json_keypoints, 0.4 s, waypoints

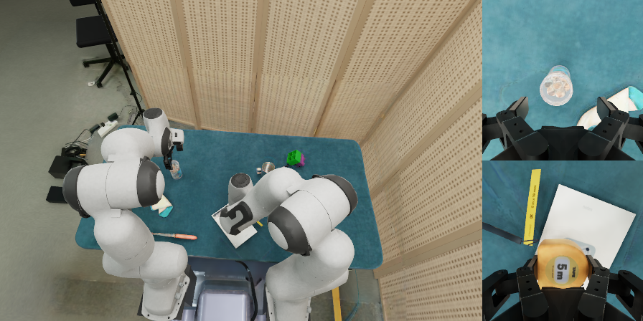R 280 -17 60, -3 0 -100, -89 46 3, 55. L 486 323 161, 2 0 -100, -97 -23 -2, 85. Camera -178 -43 1234, 54 3 -84, 9 -100 2
{"right": {"points": [283.0, -17.9, 179.6, 312.7, -34.5, 58.6, 246.3, -0.2, 60.7]}, "left": {"points": [484.2, 322.6, 281.0, 435.4, 310.5, 160.1, 537.4, 334.8, 162.0]}}

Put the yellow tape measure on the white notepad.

{"right": {"points": [266.7, -1.3, 170.9, 281.6, -8.7, 50.8, 251.0, 7.7, 51.0]}, "left": {"points": [497.4, 317.8, 267.3, 445.8, 306.4, 147.5, 547.9, 331.0, 147.2]}}
